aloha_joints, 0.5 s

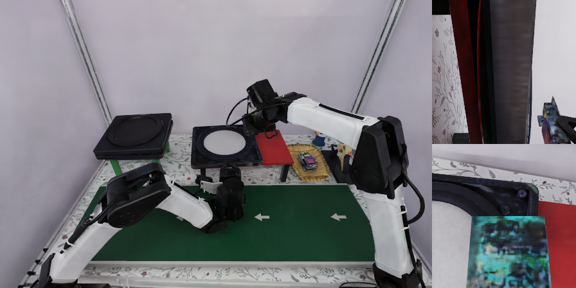R joints 35 120 114 -40 15 16, 489 -113 221, 70 16 -69, 21 -98 -1, 49. L joints -65 138 81 58 -70 -88, 364 -20 135, 100 7 1, -1 -2 100, 41. Camera -200 -4 667, 80 3 -60, 2 -100 -2
[-1.136, 2.414, 1.412, 1.019, -1.214, -1.536, 0.47, 0.603, 2.100, 1.983, -0.697, 0.269, 0.284, 0.56]

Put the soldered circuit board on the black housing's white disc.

[-1.137, 2.407, 1.411, 0.997, -1.234, -1.554, 0.48, 0.705, 2.295, 2.266, -0.788, 0.204, 0.214, 0.48]
